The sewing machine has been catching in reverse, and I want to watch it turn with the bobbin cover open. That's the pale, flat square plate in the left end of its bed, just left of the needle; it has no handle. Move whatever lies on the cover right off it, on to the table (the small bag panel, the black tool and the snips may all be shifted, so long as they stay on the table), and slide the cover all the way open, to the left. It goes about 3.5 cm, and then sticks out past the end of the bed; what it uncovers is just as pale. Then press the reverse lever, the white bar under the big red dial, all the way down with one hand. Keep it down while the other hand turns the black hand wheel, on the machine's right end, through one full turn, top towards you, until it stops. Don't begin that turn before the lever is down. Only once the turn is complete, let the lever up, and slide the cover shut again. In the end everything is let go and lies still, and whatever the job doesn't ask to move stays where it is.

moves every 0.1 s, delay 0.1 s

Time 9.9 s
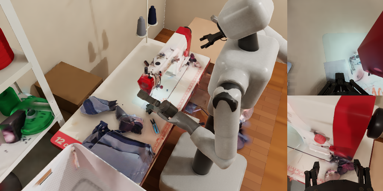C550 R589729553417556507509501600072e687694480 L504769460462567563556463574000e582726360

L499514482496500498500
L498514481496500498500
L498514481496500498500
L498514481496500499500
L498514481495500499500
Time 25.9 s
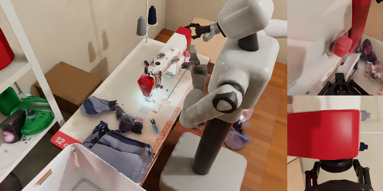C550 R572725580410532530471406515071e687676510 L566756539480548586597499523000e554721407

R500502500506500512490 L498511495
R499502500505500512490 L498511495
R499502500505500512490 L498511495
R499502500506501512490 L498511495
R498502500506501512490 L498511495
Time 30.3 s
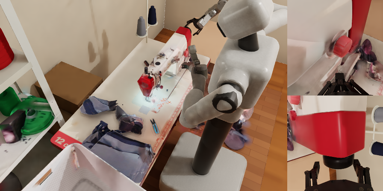C550 R573721579439578514431439538072e680663525 L566756539480548586597499523000e554721407

R496505503 L497511495
R497507501 L498511495
R497506500 L498511495
R498506500 L498511495
R499503500500500500492 L498511495
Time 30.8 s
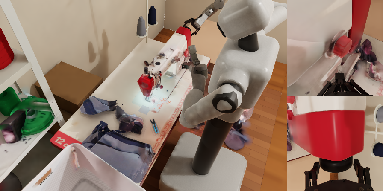C550 R571723580441580513429441539072e677662529 L566756539480548586597499523000e554721407

R500501500500500500492 L498511495
R500501500500500500485 L497511495
R500501500500500500492 L497511495
R500500500500500500492 L498511495
R500501500502500503492 L498511495
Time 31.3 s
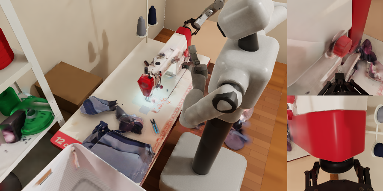C550 R571724581441580513429441539072e677662528 L566756539480548586597499523000e554721407

R500501499504500507490 L498511495
R501501499506500511490e514514481 L498511495
R501502499507500513490e516516478 L498511495
R501502499508500514490 L498511495
R502502499508500514490 L497511495
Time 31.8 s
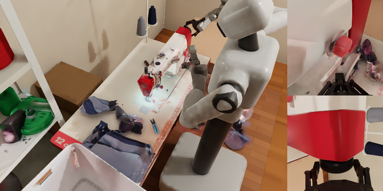C550 R571724580428567519440427533072e682666521 L566756539480548586597499523000e554721407

R502502499508500513490 L497511495
R502502499507500513490 L498511495
R501502499507500514490 L498511495
R501502499507500514490 L498511495
R501502499507501514490 L498511495
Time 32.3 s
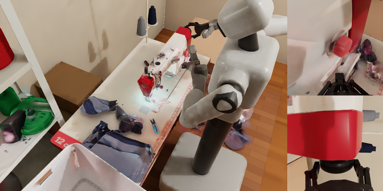C550 R572725580415546526458412522072e687671513 L566756539480548586597499523000e554721407

R501502500507501514490 L498511495
R501502500507500514490 L497511495
R500502500507500514490 L498511495
R500502500507500514490 L498511495
R500502501507501514490 L498511495
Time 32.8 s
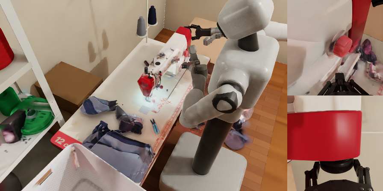C550 R572726580407520531482402509071e687679508 L566756539480548586597499523000e554721407

R499502501507501514490 L498511495
R499502501507500515490 L497511495
R499502501507500515490 L497511495
R499502501507500514490 L498511495
R499502501506501514490 L498511495
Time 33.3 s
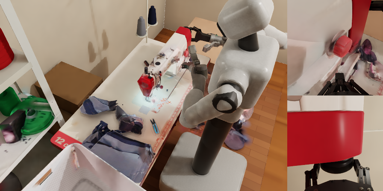C550 R572727580406489531509401494071e680692507 L566756539480548586597499523000e554721407

R499501502507501515490 L498511495
R499501502504500509490 L498511495
R499500502500500503490 L498511495
L498511495
L497511495
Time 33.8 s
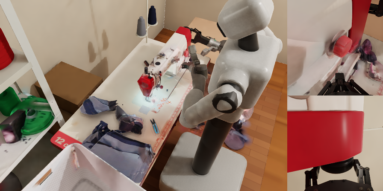C550 R572727580408473530524404486071e673700508 L566756539480548586597499523000e554721407

L498511495
L498511495
L498511495
L498511495
L497511495
L497511495
L498511495
L498511495
L498511495
R503501499499501501514 L498511495
R507502497 L497511495
R510501495495500493500 L498511495
R510498495492500485500 L498511495
